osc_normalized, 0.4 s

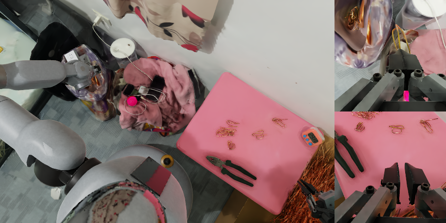R 344 -407 790, 36 61 -71, 86 -51 0, 11. L 282 509 502, 29 19 -94, 86 -48 17, 1. Camera 154 7 1669, 14 10 -98, 58 -81 0

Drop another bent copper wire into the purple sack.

[0.000, 0.000, 0.000, 0.000, 0.000, 0.000, 0.76, -0.136, 0.487, -0.488, 0.106, 0.124, 0.130, 1.00]
